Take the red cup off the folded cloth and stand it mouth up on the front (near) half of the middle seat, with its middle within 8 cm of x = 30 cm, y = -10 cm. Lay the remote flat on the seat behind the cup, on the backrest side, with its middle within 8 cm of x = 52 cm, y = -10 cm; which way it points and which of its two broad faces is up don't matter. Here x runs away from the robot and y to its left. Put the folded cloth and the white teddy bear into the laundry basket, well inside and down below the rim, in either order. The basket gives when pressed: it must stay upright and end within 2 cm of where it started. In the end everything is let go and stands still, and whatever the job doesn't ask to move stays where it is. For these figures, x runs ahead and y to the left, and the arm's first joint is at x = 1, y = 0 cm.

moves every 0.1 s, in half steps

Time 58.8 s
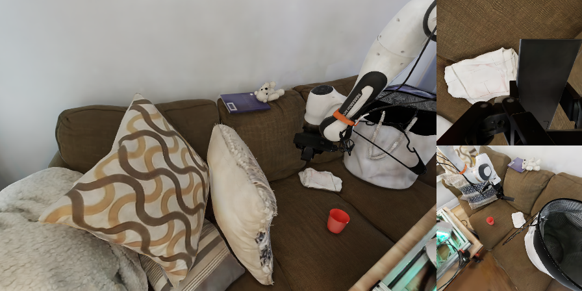C534 R610657459520596521413507549043e627505381

R496562468508520491490e429542489
R496564470508522491490e426548486
R493570466510524491490
R493558473508520491490
R493564477508520491490
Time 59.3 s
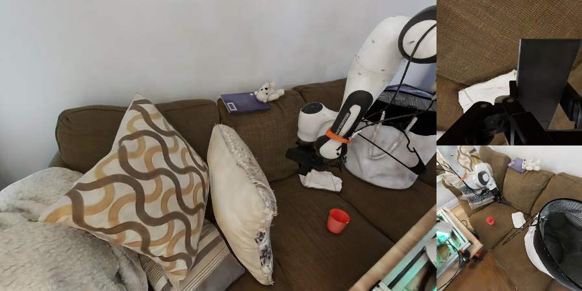C534 R609668451525595520419509559043e616512380

R492568482508520491490
R491578484508522491490
R494564494508518493490
R494570496508516493490
R495576497508516493490
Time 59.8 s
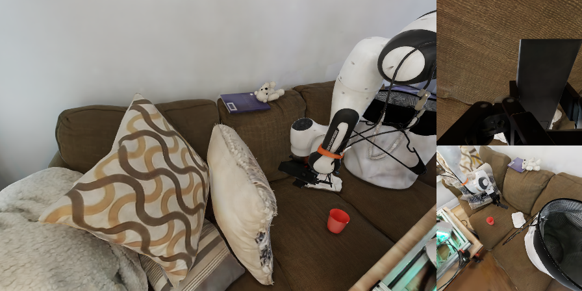C534 R607682444531593519427511568043e607523378

R496570501506514494490
R494580502506512494490
R492588502507512496490
R493576504507510496490
R494582506505508496490
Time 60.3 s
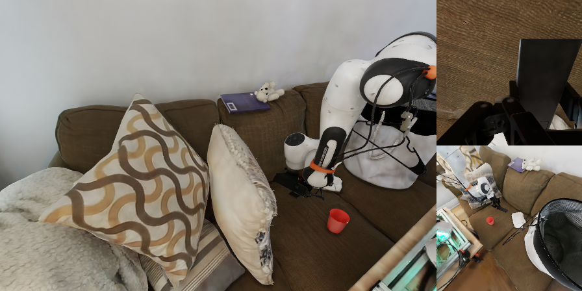C534 R606695441535592518432511572043e601535379

R494580508505506496490
R493576511504506499490
R494556515504504499490
R494548515
R496542514
